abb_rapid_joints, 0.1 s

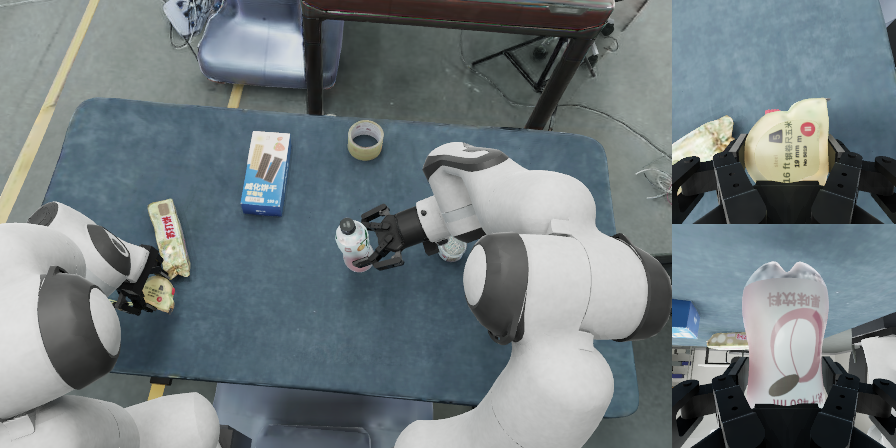R joints -14 22 14 -131 60 110 -16, 434 -56 126, -24 86 -44, -96 -28 -1, 60. L joints 22 -3 3 -160 -27 145 105, 315 360 84, -2 -30 -95, -98 19 -3, 61. Camera -22 -35 1162, 44 2 -90, 8 -100 1
T_ROB_R: MoveAbsJ [-14.0,22.4,14.2,-130.6,59.9,110.1,-16.1], vmax, fine, tool0;
T_ROB_R: g_MoveTo 60.4;
T_ROB_L: MoveAbsJ [22.4,-3.5,2.8,-160.3,-26.6,145.1,104.6], vmax, fine, tool0;
T_ROB_L: g_MoveTo 60.9;

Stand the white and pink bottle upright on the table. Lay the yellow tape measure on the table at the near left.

T_ROB_R: MoveAbsJ [-14.9,23.7,16.3,-131.5,66.6,107.0,-18.0], vmax, fine, tool0;
T_ROB_R: g_MoveTo 21.0;
T_ROB_L: MoveAbsJ [25.8,-0.5,6.2,-156.1,-20.9,141.0,106.5], vmax, fine, tool0;
T_ROB_L: g_MoveTo 20.7;
